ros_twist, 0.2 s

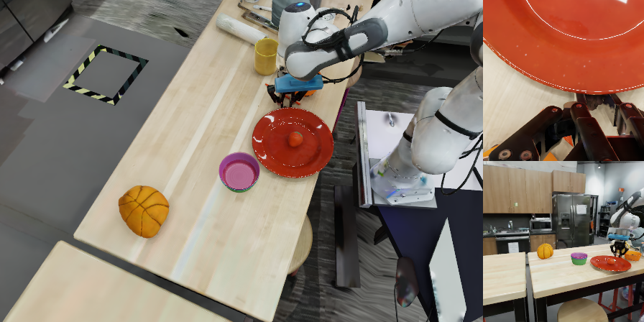R 384 -172 16, -3 22 -98, 99 16 0, 26. Camera 481 494 904, 4 -45 -89, -100 -7 -1

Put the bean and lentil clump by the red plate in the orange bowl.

twist: {linear: {x: 0.001, y: -0.007, z: 0.003}, angular: {x: 0.00, y: 0.00, z: -0.02}}
gripper: {position: 0.018}
